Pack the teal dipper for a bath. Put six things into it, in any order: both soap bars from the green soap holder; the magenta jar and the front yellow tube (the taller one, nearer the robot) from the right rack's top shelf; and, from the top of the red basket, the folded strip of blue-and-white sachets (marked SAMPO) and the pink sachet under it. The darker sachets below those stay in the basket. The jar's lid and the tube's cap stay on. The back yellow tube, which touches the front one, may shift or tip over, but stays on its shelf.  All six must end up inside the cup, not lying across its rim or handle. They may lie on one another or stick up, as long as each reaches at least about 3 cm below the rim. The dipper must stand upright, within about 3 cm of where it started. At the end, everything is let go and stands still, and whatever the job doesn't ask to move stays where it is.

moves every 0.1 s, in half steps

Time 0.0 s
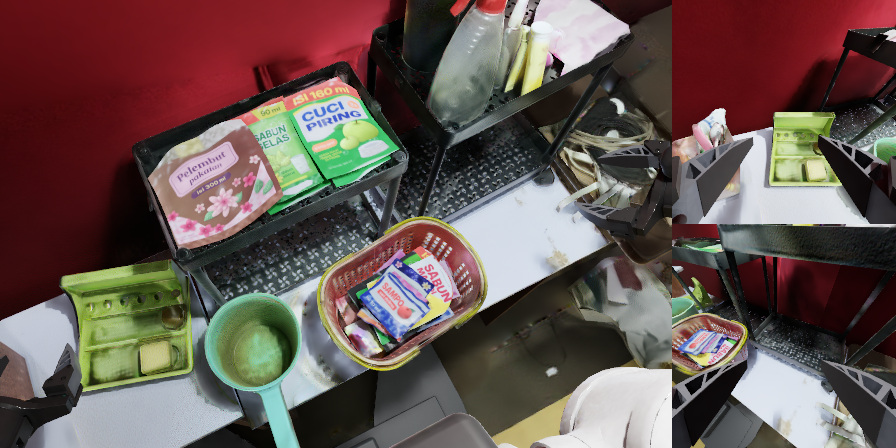C567 R589670338432558545555500583089e622601237 L396670276487558580599498517090e459657172

Le497498497
L496498499501502504500e489494488
L492496497499506508500e478488478
L489494496498508512500e465482467
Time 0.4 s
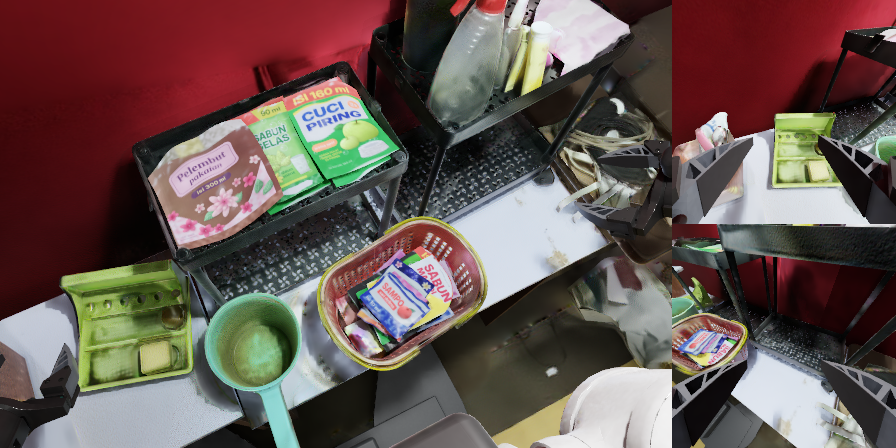C567 R589670338432558545555500583089e622601237 L395669276487557581599502515090e456655168

L485492499497510516500e455474457
L489490501498512518500e445464450
L492488504500514519500e436454445
L498488506499516516500e428444446
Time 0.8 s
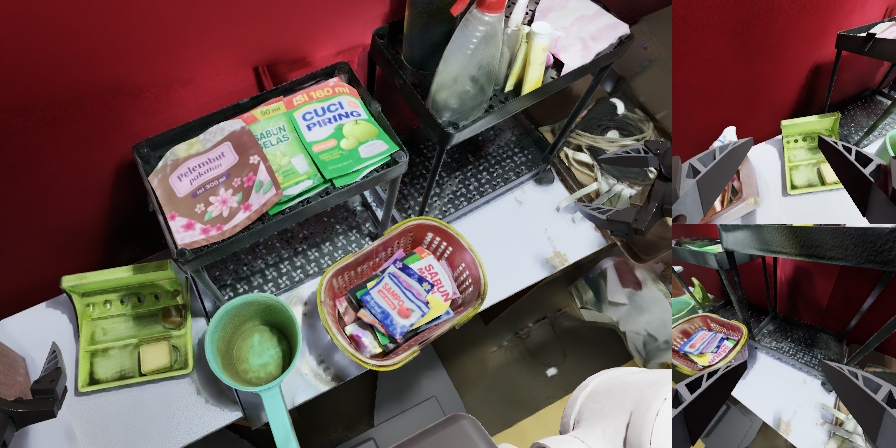C567 R589670338432558545555500583089e622601237 L393665277487554583599514506090e445647159

L504488512499518515500e418434449
L511488518501518511500e412424455
L518494521499518508500e407414464
L526498524499516504500e404406478
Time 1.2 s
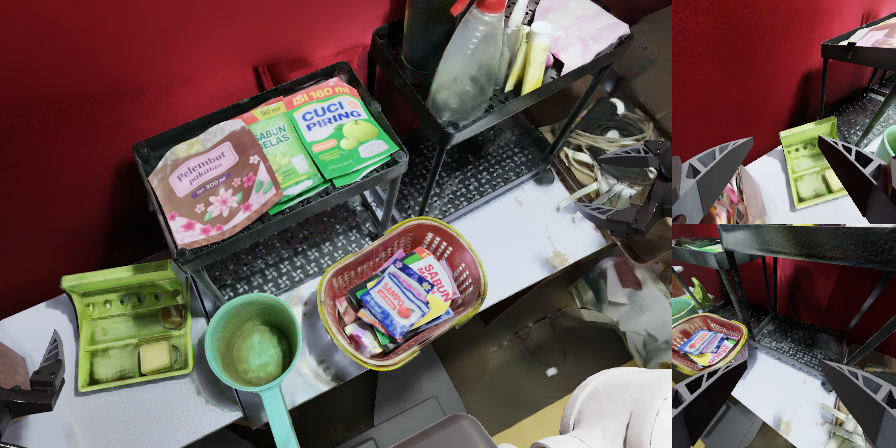C567 R589670338432558545555500583089e622601237 L395661282493551586598521496090e428632152

L533506526499514497500e403400492
L539516528497512495500e404398510
L542526527493508489500e404398527
L545538524490504486500e409402545
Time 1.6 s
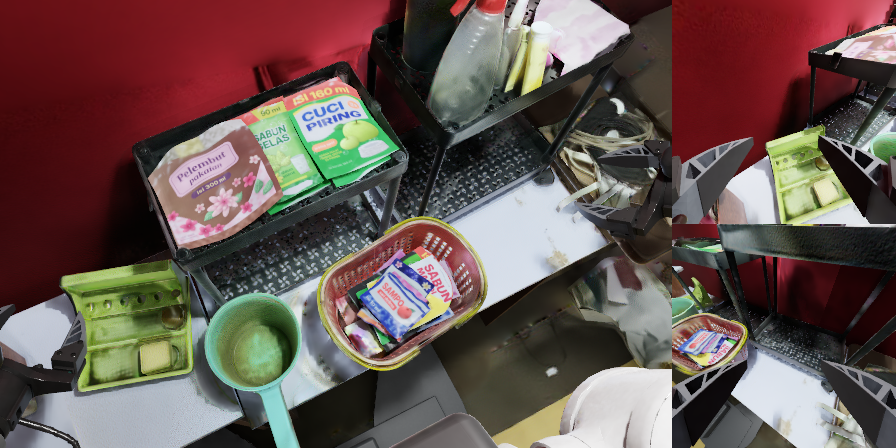C567 R589670338432558545555500583089e622601237 L402663289500551586599515491090e409613154

L542550519488500485500e416408562
L544564513484496484500e424418575
L543576504478492484500e432430589
L541584497475488485500e441442598
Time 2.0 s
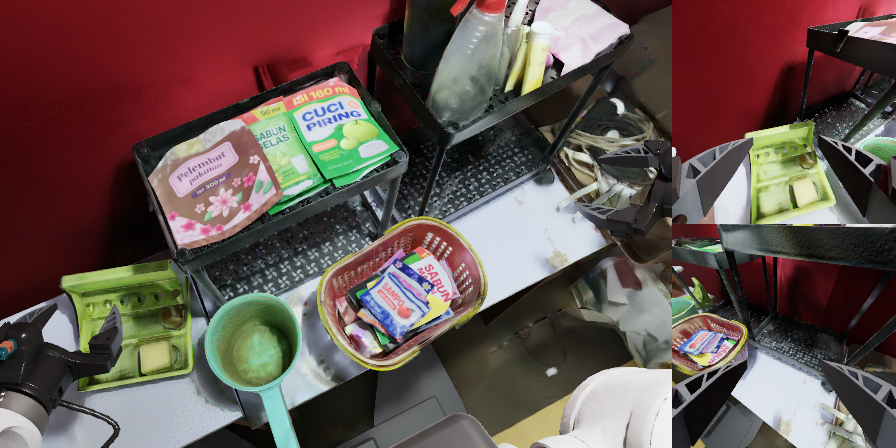C567 R589670338432558545555500583089e622601237 L409674292501559581600502497090e394597169

L538588488473486487500e452454604
L541598472470486488500e463468604
L532592467471486492500e472478602
L530588462472486497500e481486599
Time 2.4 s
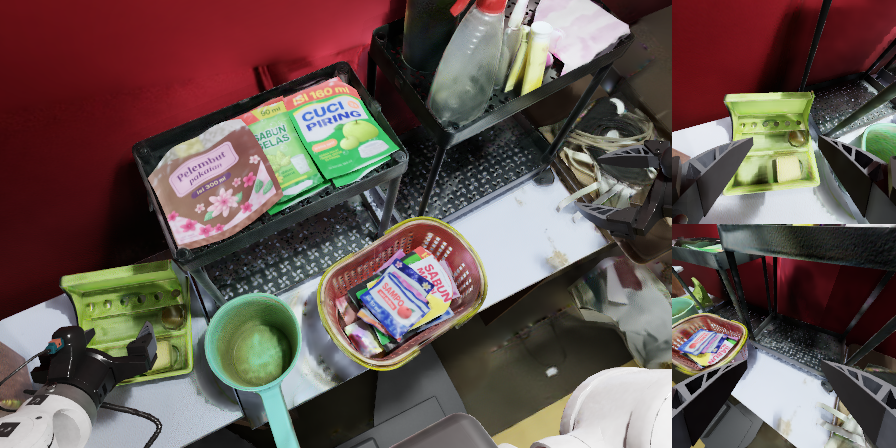C567 R589670338432558545555500583089e622601237 L415691287496573568599495511090e387591189

L526582454471486499500e488496591
L526574450472488501500e494502580
L520560454476490502500e500504570
L518548460480492502500e502506556
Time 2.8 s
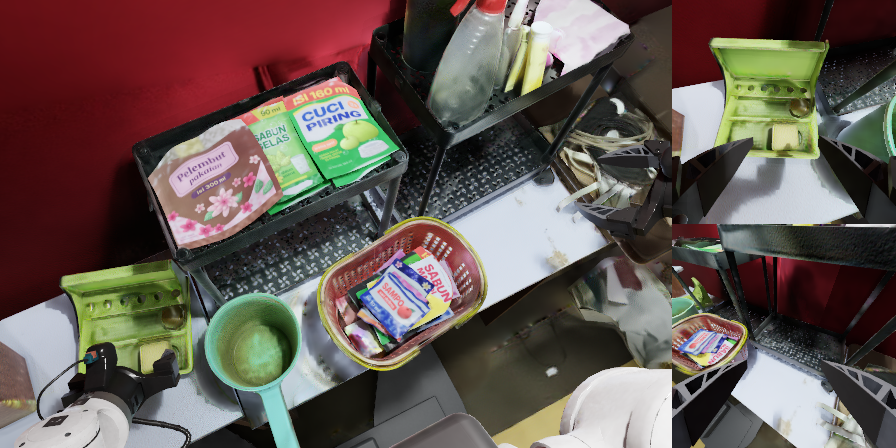C567 R589670338432558545555500583089e622601237 L418705278490584553598498521090e386591204

L512534470487496502500e502506539
L509520480491498501500e502504524
L501510490e501502511
hold
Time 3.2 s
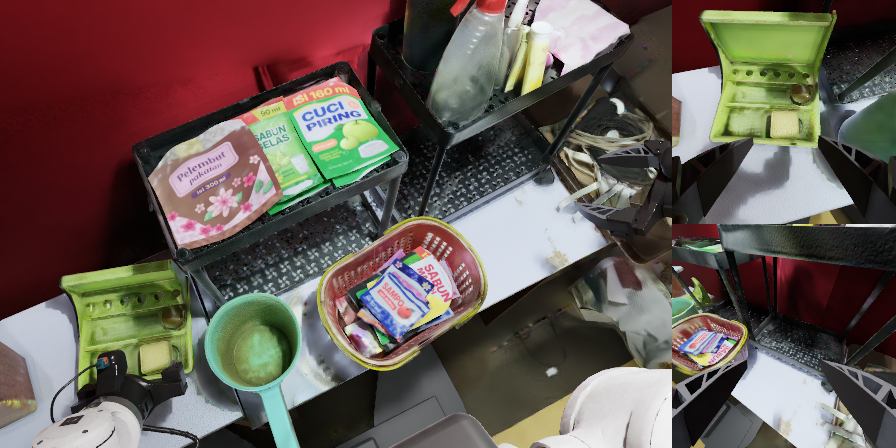C567 R589670338432558545555500583089e622601237 L420708275489587549597500523090e386591209

hold
hold
hold
L497520509500502500487
L494540519500504500487
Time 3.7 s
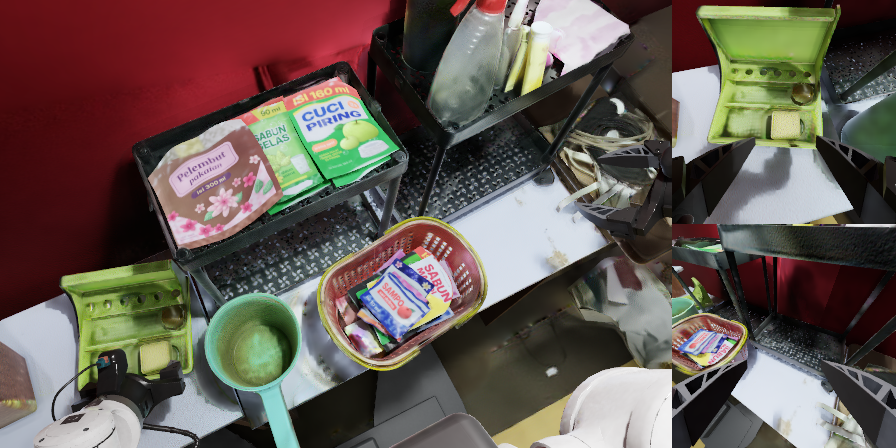C567 R589670338432558545555500583089e622601237 L419711276489586549598500522082e387592213

L495552526500504500488e513512579
L497556527500502500494e527504606
L498550525
L499542523
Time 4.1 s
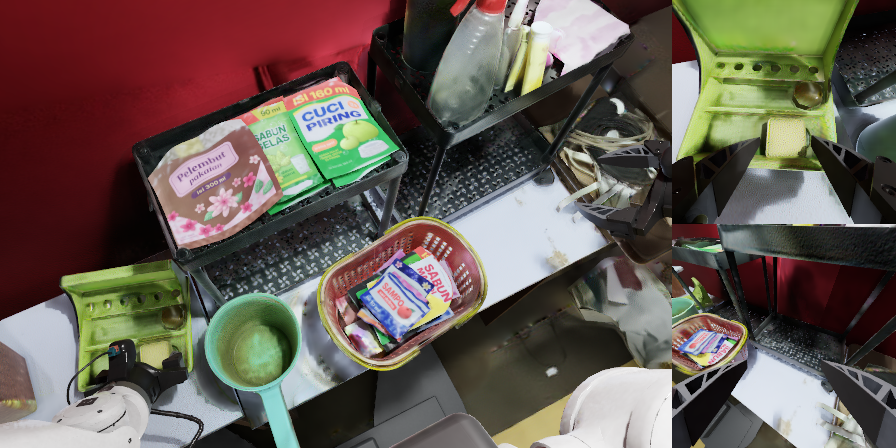C567 R589670338432558545555500583089e622601237 L418721281489586550598499522073e391594228

L500524513497504501460
L501508504497504501460
L500500500500500500460
L500500500500500500460
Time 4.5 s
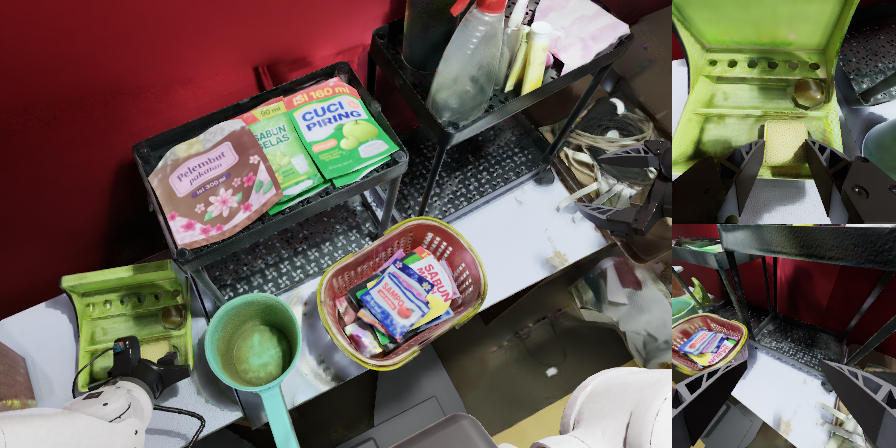C567 R589670338432558545555500583089e622601237 L418723282490587549598500521048e393594234

L500500500500500500460
L500500500500500500460
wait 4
L501478498
L501456496
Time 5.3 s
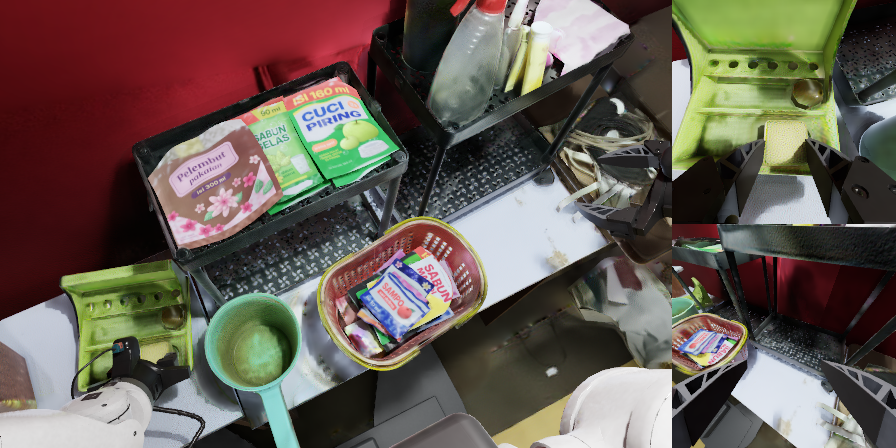C567 R589670338432558545555500583089e622601237 L418721282490587548598500521048e393591233

L506420494498502499490
L511396491496504501490e501400477
L534394488485512499490e515390488
L553404482473522499490
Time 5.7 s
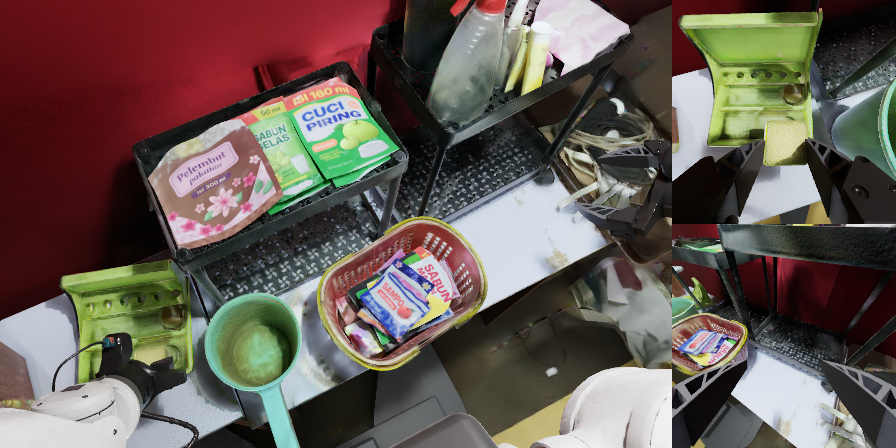C567 R589670338432558545555500583089e622601237 L424704276493592538599501515048e394575230

L571416484469526498490
L581426485467528497490
L596448499473524497490
L602464516482518498490
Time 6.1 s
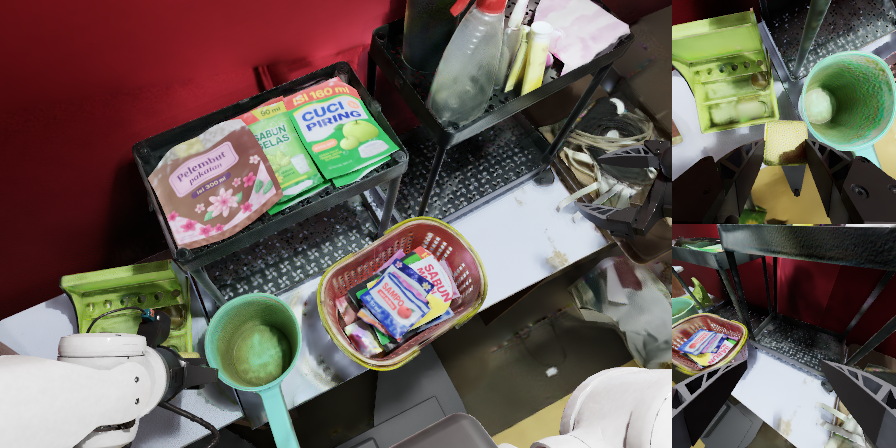C567 R589670338432558545555500583089e622601237 L441691273500599517600500499048e402562236

L607488526488512498490
L607504540496506501490
L583510530
L561508519
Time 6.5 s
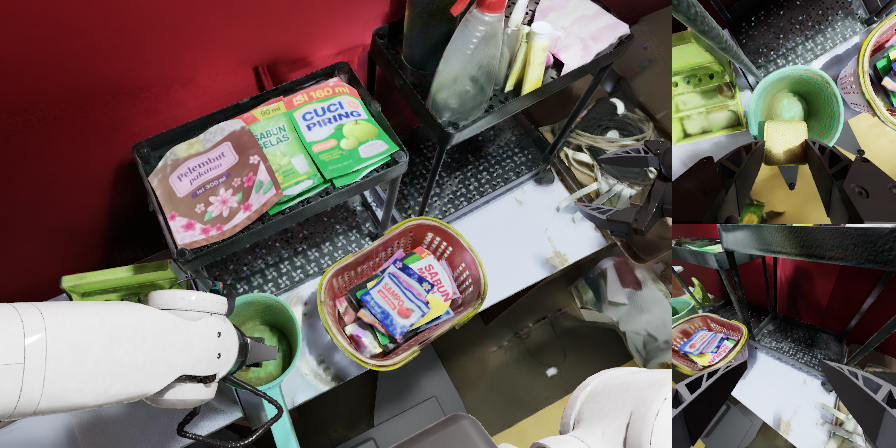C567 R589670338432558545555500583089e622601237 L459691279500599514600500495048e411565249

L529506508
L511502504e499510504
hold
hold
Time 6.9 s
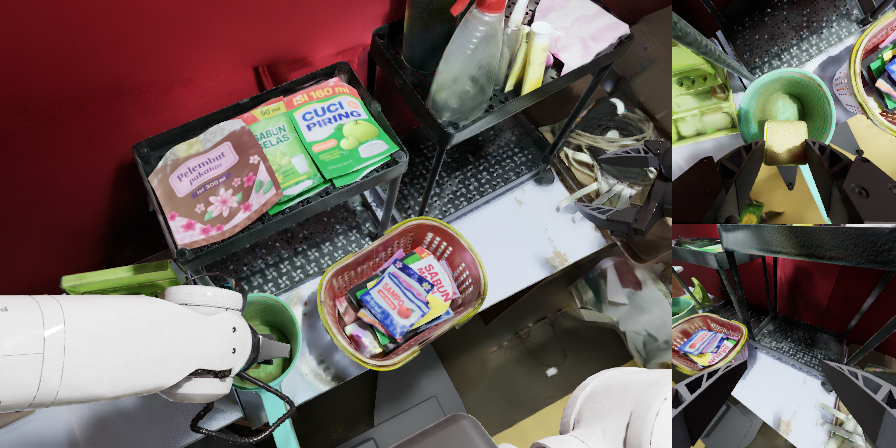C567 R589670338432558545555500583089e622601237 L461692280500599513600500495048e412567252

hold
hold
L501520503
L501542504
L502572501
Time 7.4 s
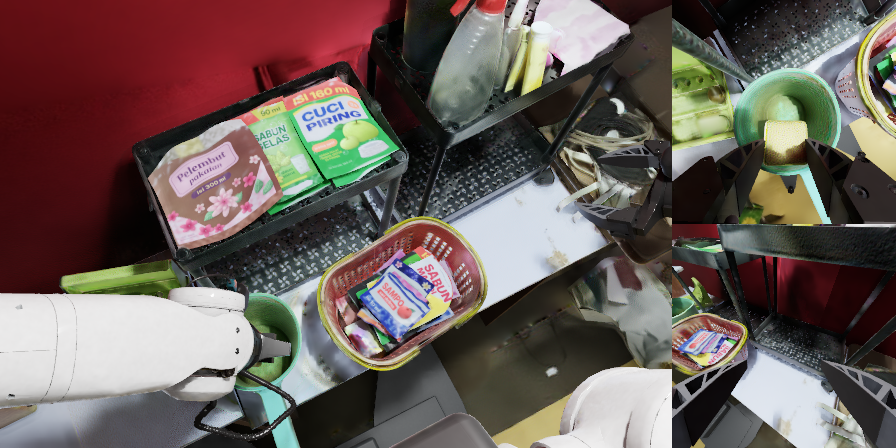C567 R589670338432558545555500583089e622601237 L461697281500599514600500495048e413571254

L504588499
L504596493
L505596491e543556542
L503576491e546536539
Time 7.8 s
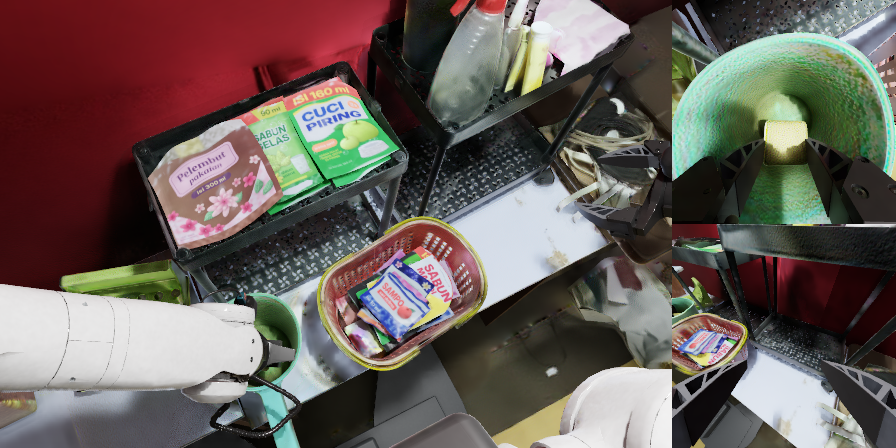C567 R589670338432558545555500583089e622601237 L462715282501599514600500495048e418582261

L500554494
L499528497500500500514
L501512496500500500513e511504506
L501502498500500500511e509496505
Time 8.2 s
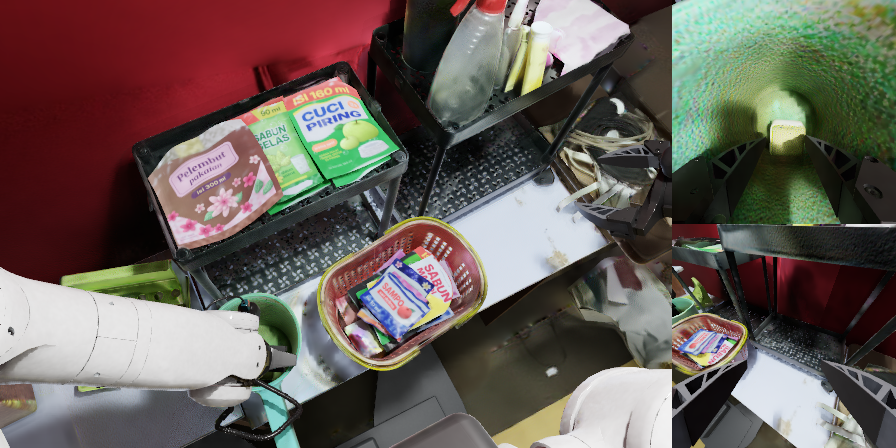C567 R589670338432558545555500583089e622601237 L462720281500599514600500495059e421586264

hold
hold
hold
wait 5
L501478498
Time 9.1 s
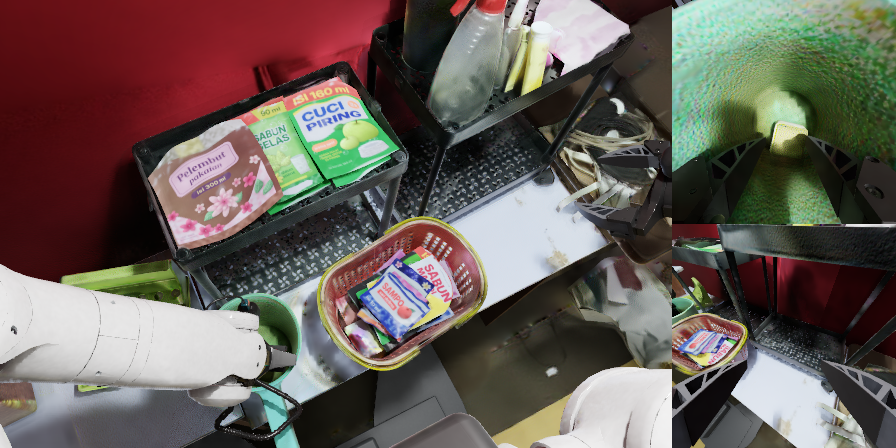C567 R589670338432558545555500583089e622601237 L461719281500599514600500495060e422584264

L501456498
L499418502
L499390502e496396469
L480386502504498499500e483392450
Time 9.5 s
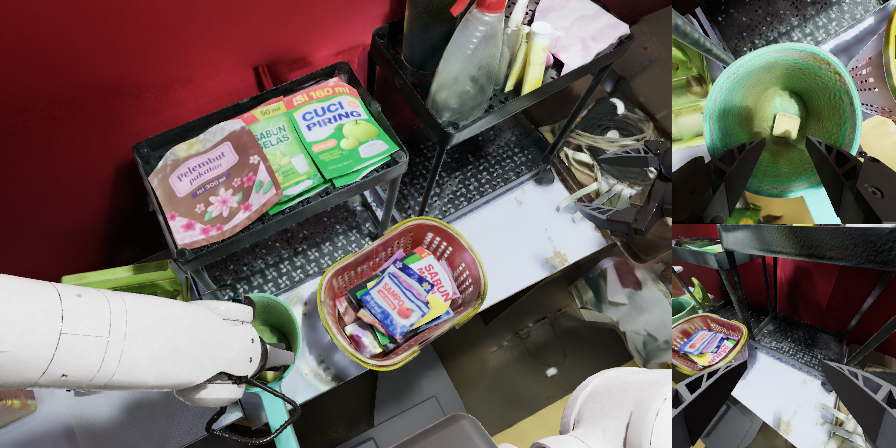C567 R589670338432558545555500583089e622601237 L461703279501599513600500495060e419571259

L463396498507498498500
L423434484510494497500
L391466478512492496500
L381498489515486492495
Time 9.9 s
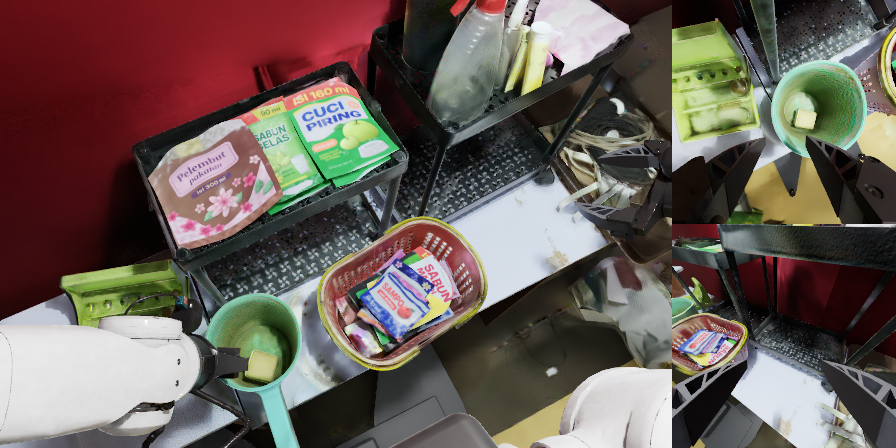C567 R589670338432558545555500583089e622601237 L446692276504598520600497498059e410559244

L389514511520484490495
L400536540525484489500
L409550562527484488500e445566462
L423564565523486489500e456580485
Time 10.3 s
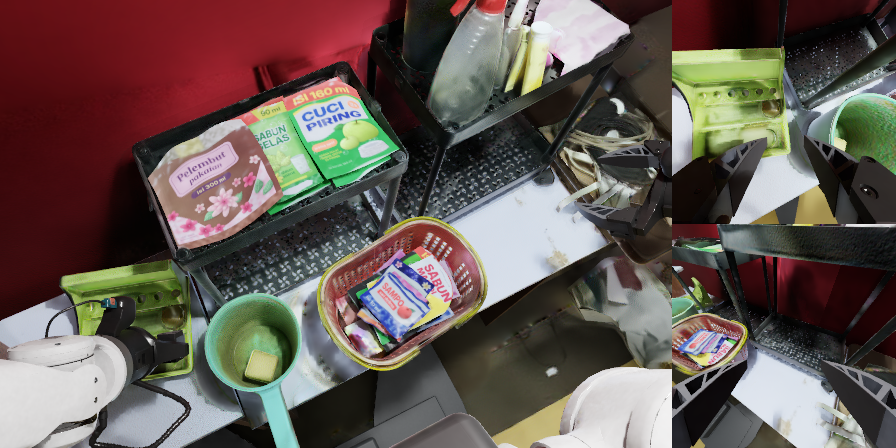C567 R589670338432558545555500583089e622601237 L427699287509592539599488506055e399566235

L431574561517488489500
L457562545508494494500
L474548527
L495526513
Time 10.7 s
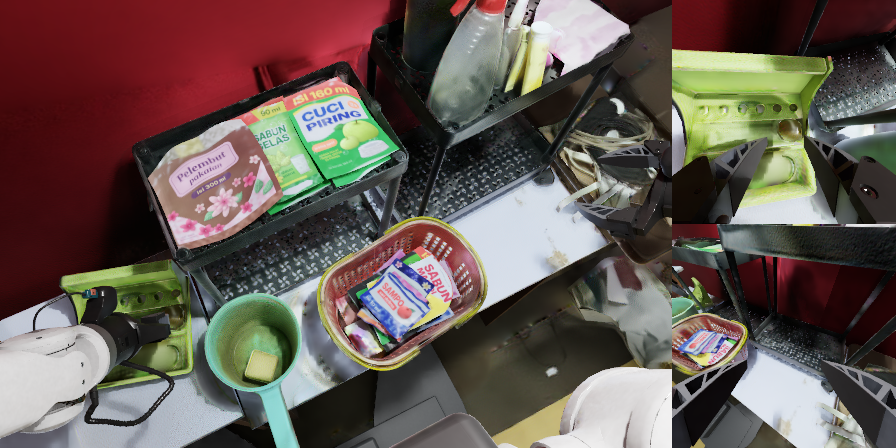C567 R589670338432558545555500583089e622601237 L418709296510589545598484509055e396577237

L499510504
L503504499
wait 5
L506512502
L511524504500502500500
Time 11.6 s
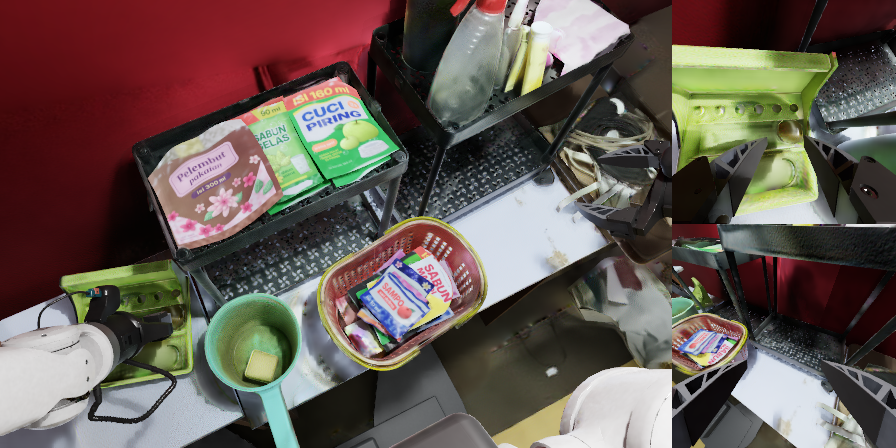C567 R589670338432558545555500583089e622601237 L419711296510589544598484509055e397579238

L513532506
L510536508
L509534510e518524534
L510534508e522520535
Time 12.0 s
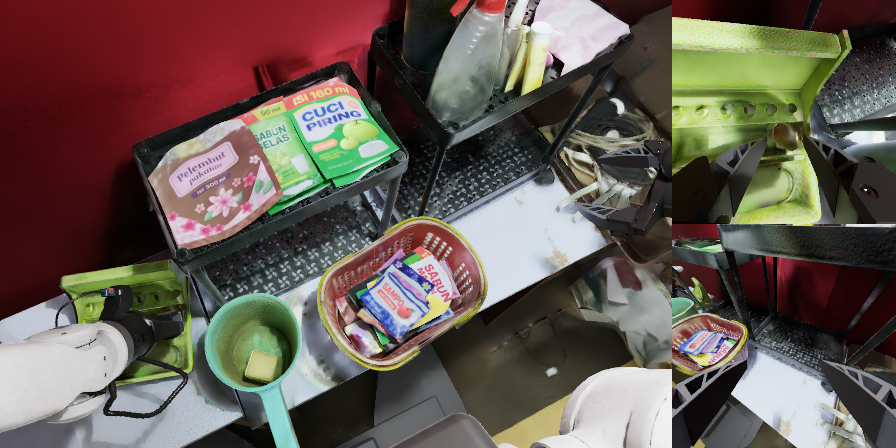C567 R589670338432558545555500583089e622601237 L421717298511589545598484509055e399584243

L506532506
L501530503
L499526502
L499522502
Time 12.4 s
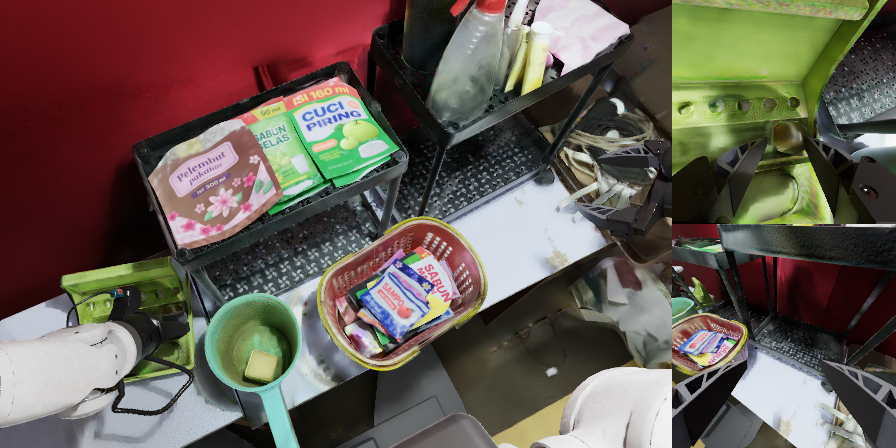C567 R589670338432558545555500583089e622601237 L421723299510589544598484509055e401588246

L502512501500500500460e515506518
L502504501500500500460e514498515
L498500499499502502460
L496500499500500500460
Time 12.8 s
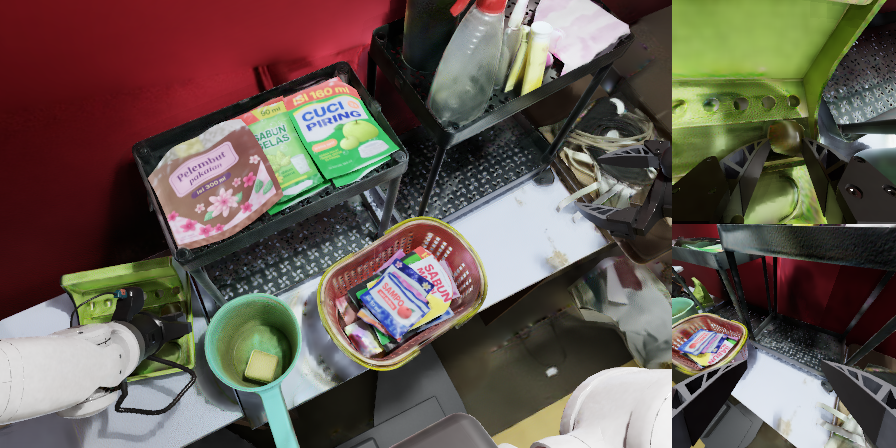C567 R589670338432558545555500583089e622601237 L422724299511589544598484508044e403589248

L496500499500500500460
hold
hold
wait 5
L501498496
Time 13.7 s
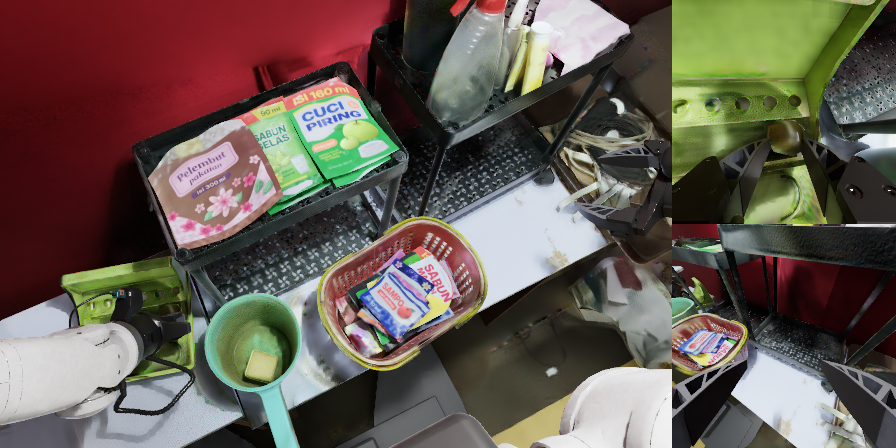C567 R589670338432558545555500583089e622601237 L421724299511589544598484508044e403588248

L503494492
L502478494
L502464501e507462504
L501438503e507440498
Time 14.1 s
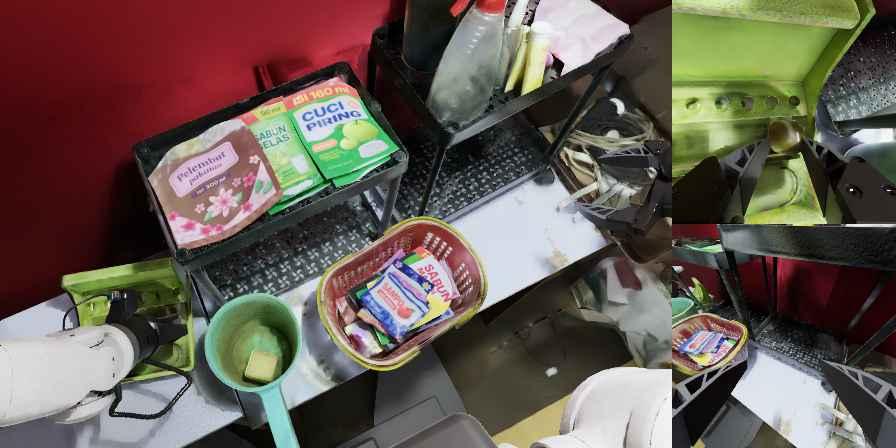C567 R589670338432558545555500583089e622601237 L421719297511589544598484509043e403583247

L503418503
L513404487495504503490
L521402469489506507490
L543414447482512511490
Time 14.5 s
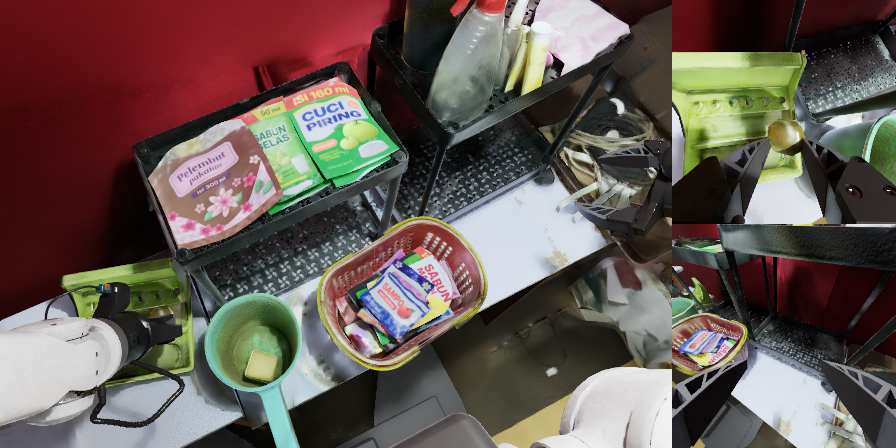C567 R589670338432558545555500583089e622601237 L425703291509593536599488506043e405566244

L556430428476514515490
L567442426474516514490
L574448430477518513490e542444500
L586464459482514511490e539470515
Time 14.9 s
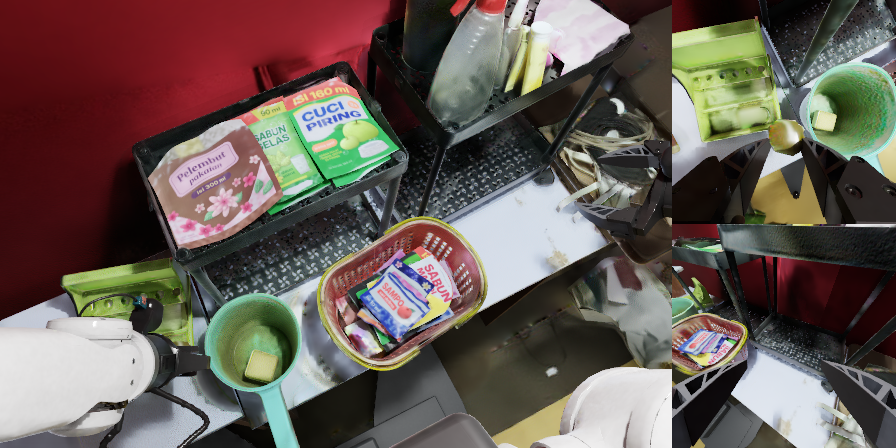C567 R589670338432558545555500583089e622601237 L438692276502598518600498498043e414554244

L601480483487510506490
L607496509495506503490
L606508517
L580510519
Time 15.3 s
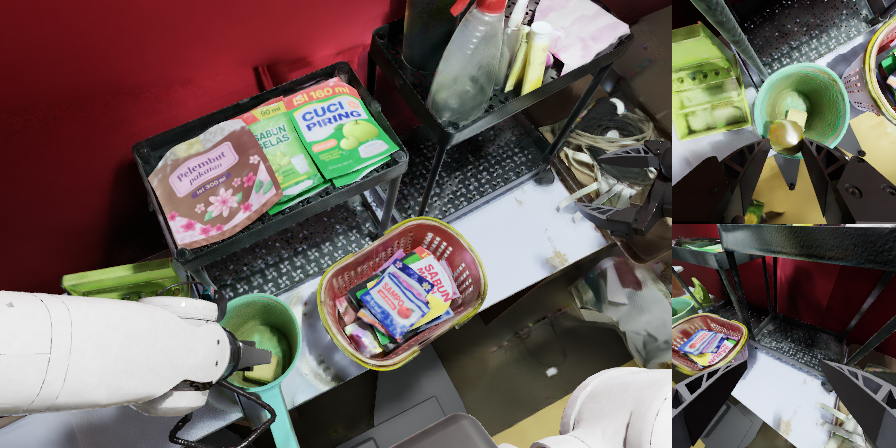C567 R589670338432558545555500583089e622601237 L457691278500599514600500496043e421555252

L557508513e506530525
L528504505e494520511
L515502499
L504500499
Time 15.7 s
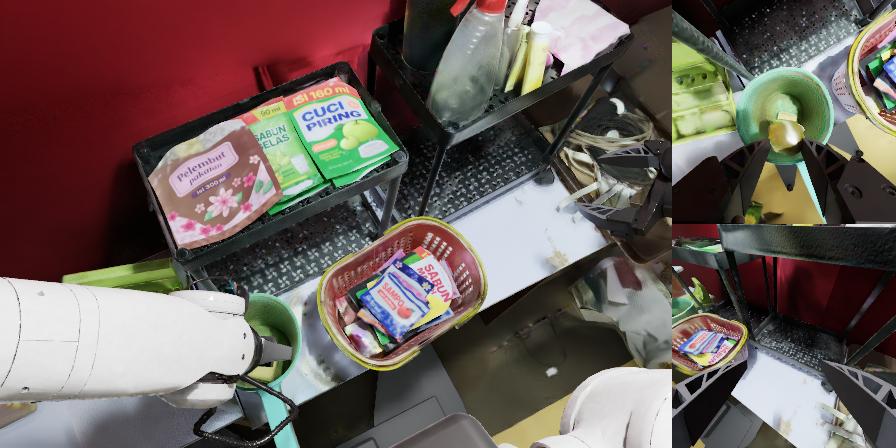C567 R589670338432558545555500583089e622601237 L462692279500599514600500495043e422558255

L504500499
hold
hold
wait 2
L500520500
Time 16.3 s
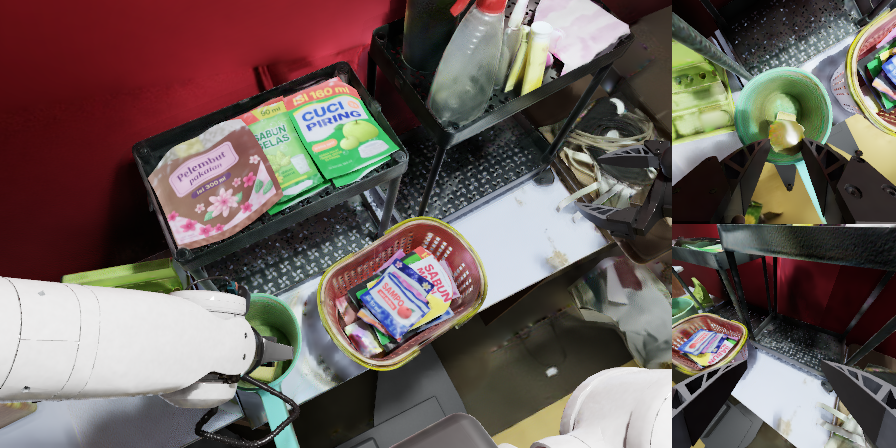C567 R589670338432558545555500583089e622601237 L462692279501599514600500495043e422560256

L500542500
L499570496
L502588494e502580537
L503596492e509586537
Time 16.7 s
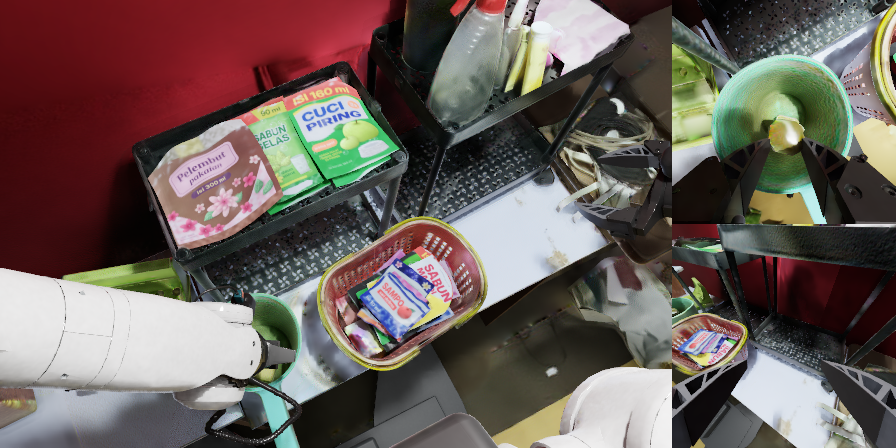C567 R589670338432558545555500583089e622601237 L462706280500599515600500496043e423570261

L501596490
L503576491
L503558492
L503530497498502499514e523518514
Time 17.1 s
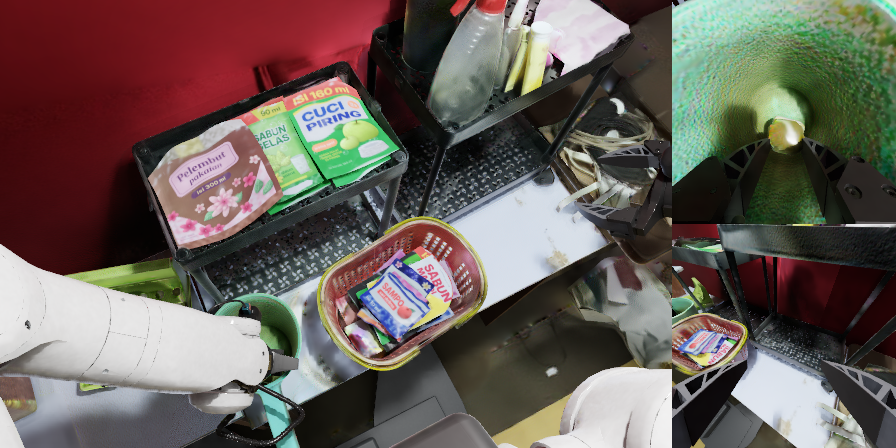C567 R589670338432558545555500583089e622601237 L462719279501599514600500496043e426582266

L501510496498502499513e518500508
L499500502502502501511
L497500503
hold
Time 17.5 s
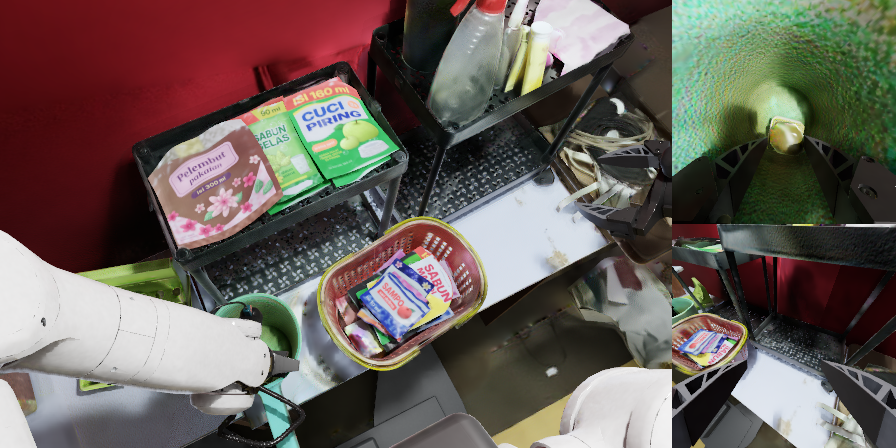C567 R589670338432558545555500583089e622601237 L462720279501599514600500495055e428582267

hold
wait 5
R493480508499502497500 L500478500
R486460516497502497500 L500458500
R473426531496502492489 L497420503
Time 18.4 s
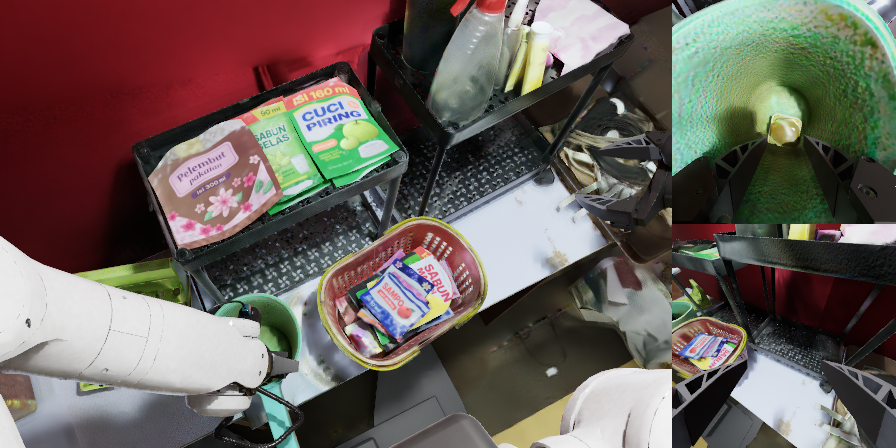C567 R587665340434561545557501582087e622600238 L463714278501599513600500494055e427576265

R465402541493504489489 L496394505
R456382548495504490484 L479390506504496501500
R455380550494504487490 L463396502506494500500
R454378550494504487485 L427424492512488502513
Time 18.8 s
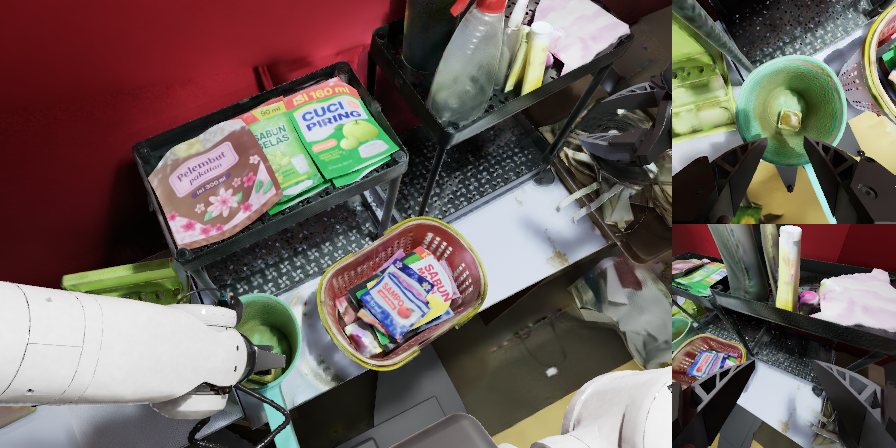C567 R580643350442569543561502579068e622596244 L457695277501599516600500497057e421559254

R451376551496502488490 L397452486516484501513
R456384548496502488487 L378470473516480501518e425468403
R459390547495504490492 L374472472516478501512e426476395
R469418536496502492492 L385476472515478501515
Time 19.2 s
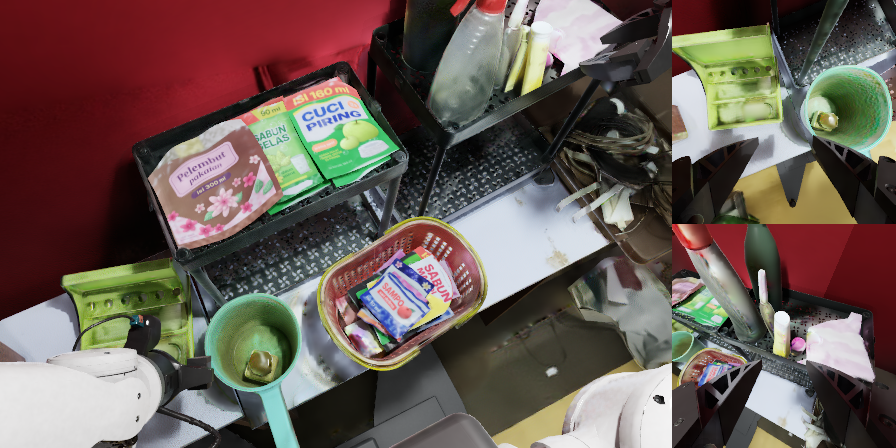C567 R572621358449576541564501577053e622593258 L434688272497596527600501509079e409552237

R476442528499500496500 L392478476515480501510
R489474513 L419484483513486500509
R496490505 L443488489508490501500
L472494495504496499500
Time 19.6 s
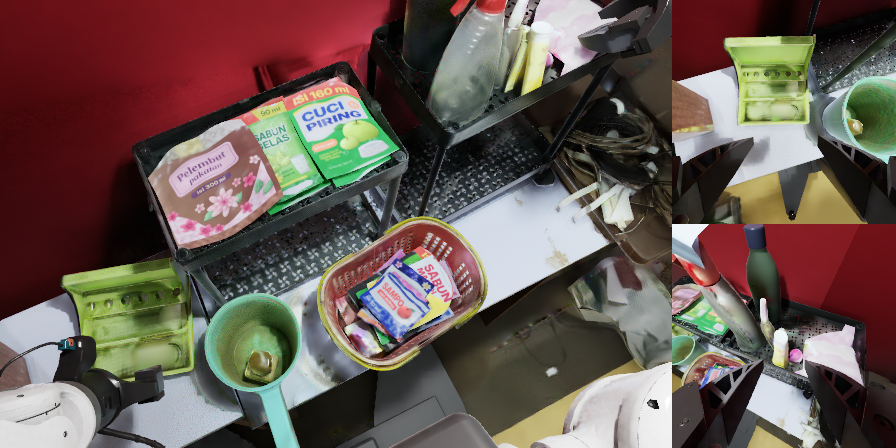C567 R570616361451576541564500577050e620592264 L420685269494594533599500517089e405549225

Re501488498 L489496501
Re501488498
hold
hold
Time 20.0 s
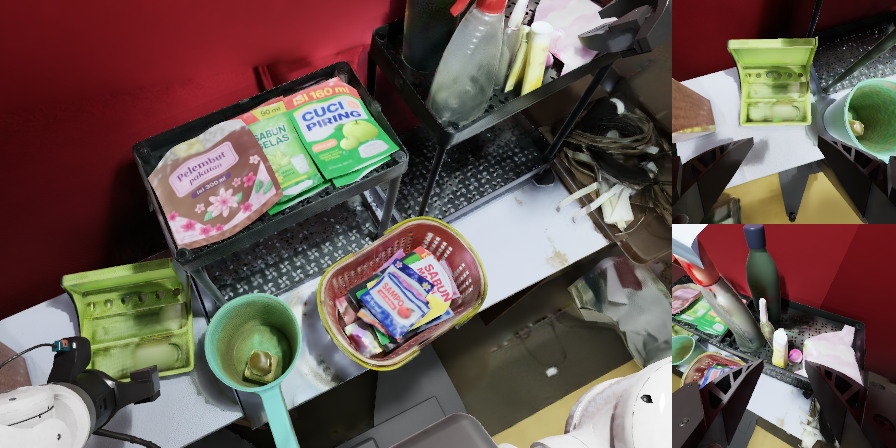C567 R570616361451577541564500577050e620591263 L419685269494594534599500517089e405548224

hold
hold
R487512508496500494500
R476522515491500490500
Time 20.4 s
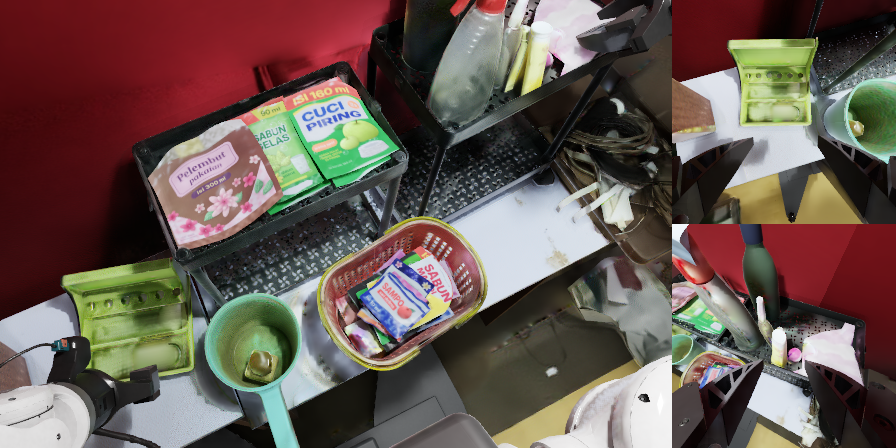C567 R569617362453579540565500576050e620590265 L419685269494594534599500517089e405548224

R457534521487498487500
R451540528487498483500
R456546523489498488500
R462548525492500491500e483480538
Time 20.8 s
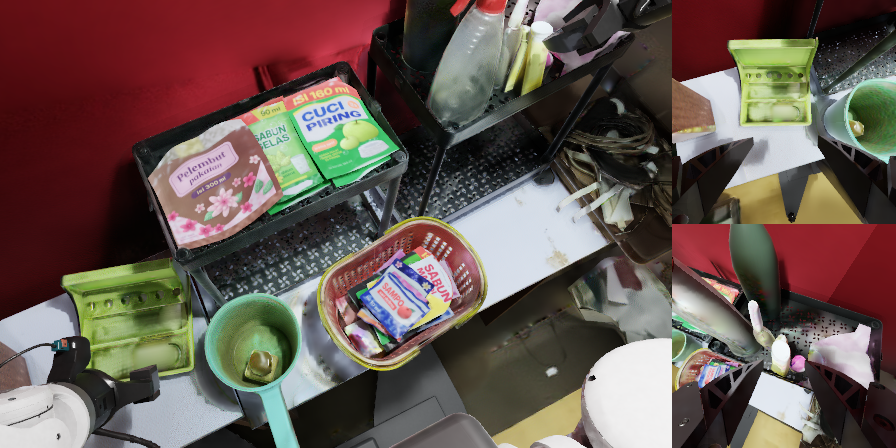C567 R562624366460585534565500576050e617585273 L419685269494594534599500517089e405548224

R466550518495498496500
R479540512
R489520507500500500460
R493508502500500500460
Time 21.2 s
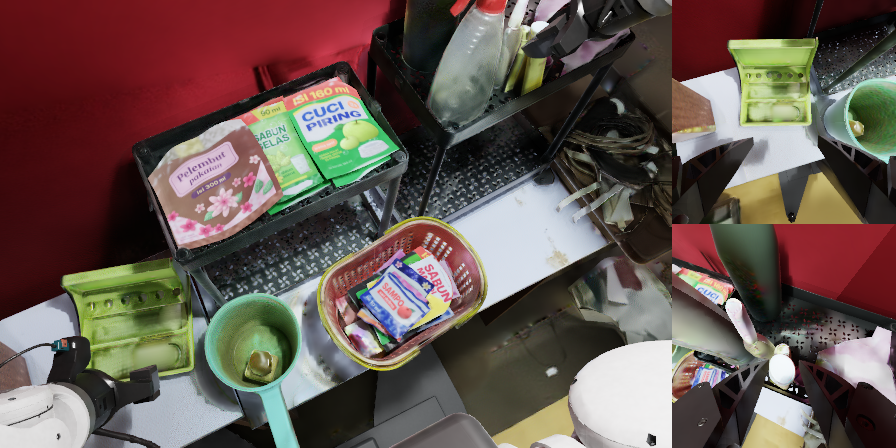C567 R559630369461586533564500577032e615586277 L419685269494594534599500517089e405548224

R496502499500500500463
R496502499499500502473
R496502499499498502473
R499502497500498500473
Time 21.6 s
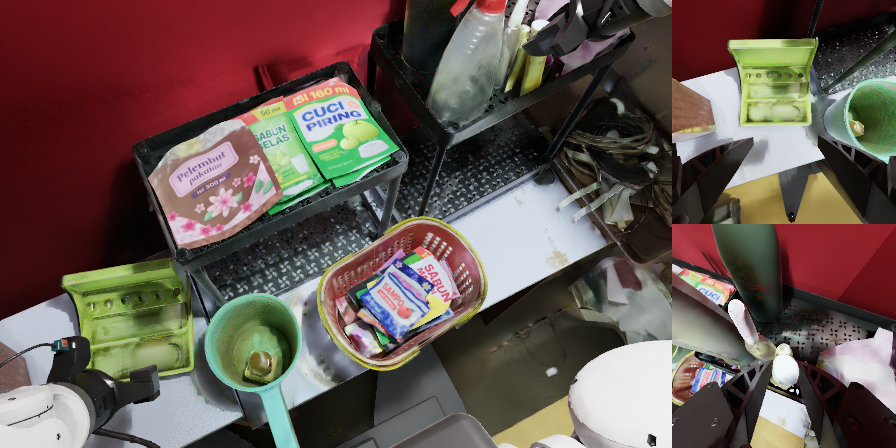C567 R558630369460585533564500577027e615586277 L419685269494594534599500517089e405548224

hold
hold
hold
hold
R503480497
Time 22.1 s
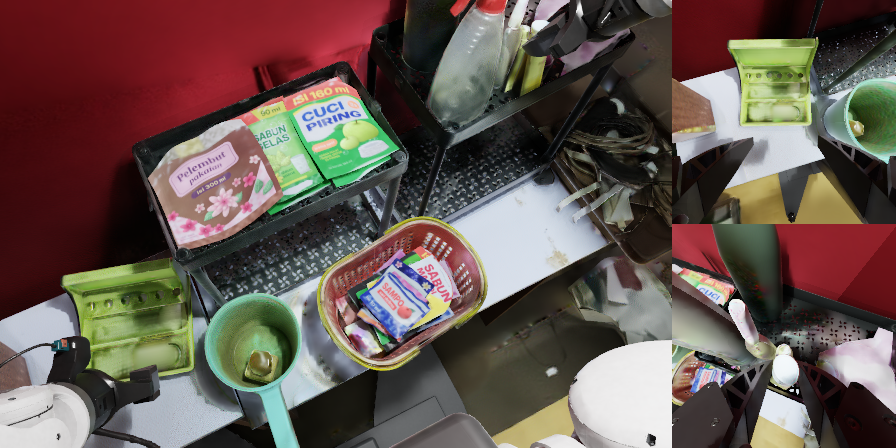C567 R559630368460586533564500577027e615585277 L419685269494594534599500517089e405548224

R506458496
R514428484500500500490
R522416467499500497490e496408461
R535440429498496493490e502402425
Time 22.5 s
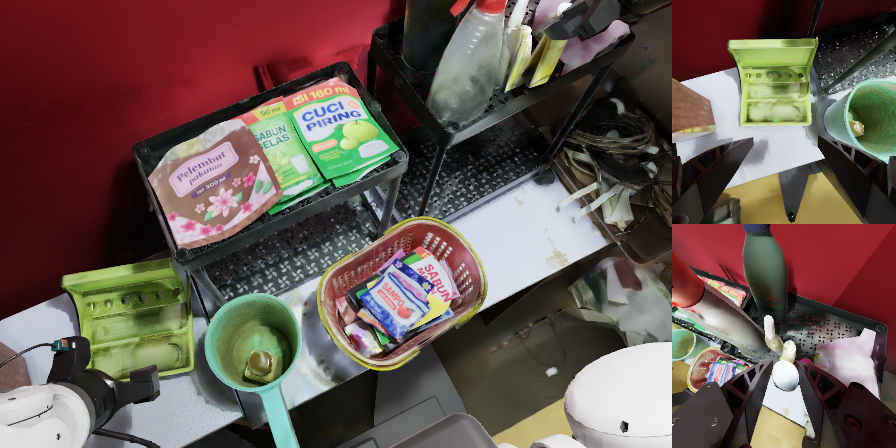C567 R561618362460586531563501578027e615574271 L419685269494594534599500517089e405548224

R548474396496492488490
R540500383492492487490
R523508388493494489490
R487522403494494492490e487452420
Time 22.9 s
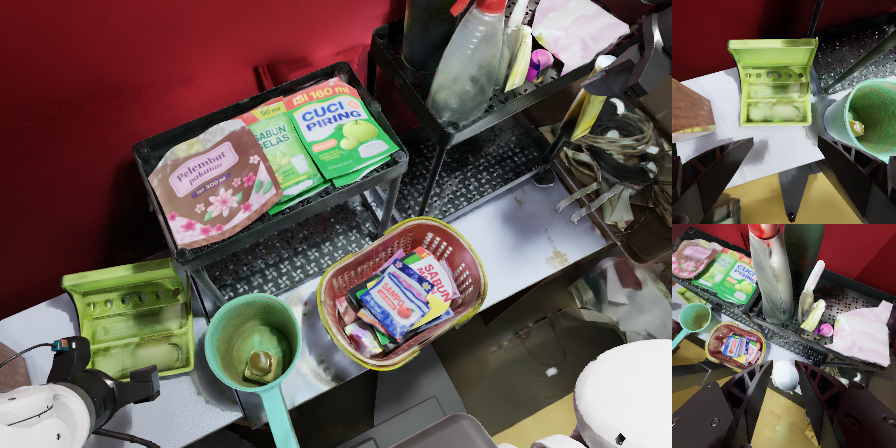C567 R566617340465590525558501581027e616563253 L419685269494594534599500517089e405548224

R464534418496494492490e484458442
R437550430496494492490
R415558439497494495490
R397564442497492497490e506514525
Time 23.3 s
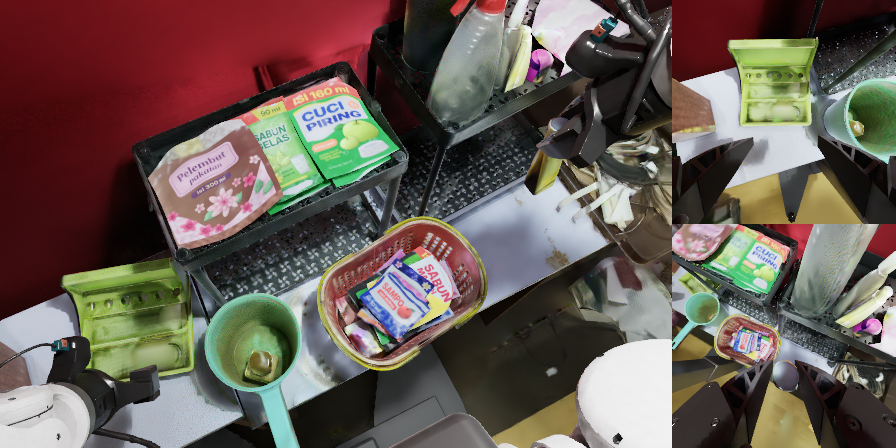C567 R553628327469592522557500582027e615562249 L419685269494594534599500517089e405548224

R392566444496494499490e500508544
R396568446497494497490
R392568444497492497490
R390566444497492497490e478510602
